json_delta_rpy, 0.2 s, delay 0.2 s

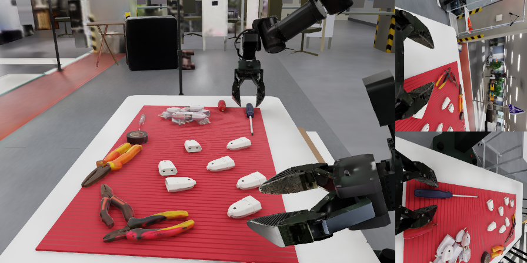R 383 -408 31, 2 68 -73, 100 -3 0, 49. L 442 370 125, 90 -25 -37, -27 -96 0, 86. Camera 483 787 395, 6 -93 -36, -100 -6 0

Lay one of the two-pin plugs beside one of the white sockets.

{"right": {"position": {"x": 18.4, "y": 10.5, "z": 12.1}, "rotation": {"roll": -0.6, "pitch": 0.6, "yaw": -7.2}, "grip": 0.53}}
